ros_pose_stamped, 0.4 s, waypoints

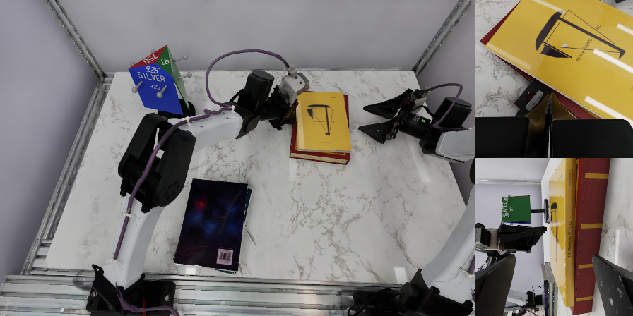R 488 -295 74, 61 78 -16, -2 -19 -98, 88. L 494 -86 70, 44 -78 -45, -87 -49 0, 0. Camera -3 24 704, 48 7 -87, 5 -100 -5
right_pose: {position: {x: 0.4877, y: -0.2954, z: 0.0737}, orientation: {x: -0.731, y: 0.212, z: -0.243, w: 0.602}}
right_gripper: {position: 0.0876}
left_pose: {position: {x: 0.4942, y: -0.0863, z: 0.0703}, orientation: {x: 0.736, y: -0.427, z: 0.453, w: 0.266}}
left_gripper: {position: 0.0000}

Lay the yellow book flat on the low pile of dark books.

right_pose: {position: {x: 0.4888, y: -0.2836, z: 0.0658}, orientation: {x: -0.731, y: 0.217, z: -0.249, w: 0.597}}
left_pose: {position: {x: 0.4940, y: -0.0818, z: 0.0445}, orientation: {x: 0.738, y: -0.425, z: 0.454, w: 0.263}}
